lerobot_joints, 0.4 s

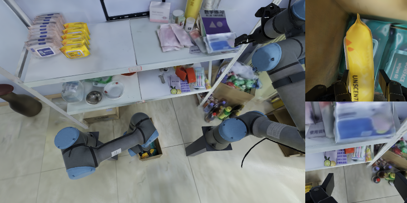R joints -72 -54 -111 -76 81 15, 378 -493 1180, 49 -1 -87, -1 -100 1, 87. L joints -152 -203 -88 21 81 -179, 11 37 128, -13 -7 -99, 89 42 -15, 46. Camera -180 -3 1691, 45 -2 -89, -5 -100 0
{"right_j1.pos": -72.3, "right_j2.pos": -54.3, "right_j3.pos": -111.3, "right_j4.pos": -76.2, "right_j5.pos": 81.1, "right_j6.pos": 14.6, "right_grip.pos": 99, "left_j1.pos": -152.1, "left_j2.pos": -202.7, "left_j3.pos": -88.3, "left_j4.pos": 20.9, "left_j5.pos": 81.0, "left_j6.pos": -178.6, "left_grip.pos": 53}

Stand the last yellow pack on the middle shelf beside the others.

{"right_j1.pos": -72.3, "right_j2.pos": -54.3, "right_j3.pos": -111.3, "right_j4.pos": -76.2, "right_j5.pos": 81.1, "right_j6.pos": 14.6, "right_grip.pos": 100, "left_j1.pos": -152.2, "left_j2.pos": -203.2, "left_j3.pos": -89.1, "left_j4.pos": 21.9, "left_j5.pos": 81.6, "left_j6.pos": -179.7, "left_grip.pos": 47}
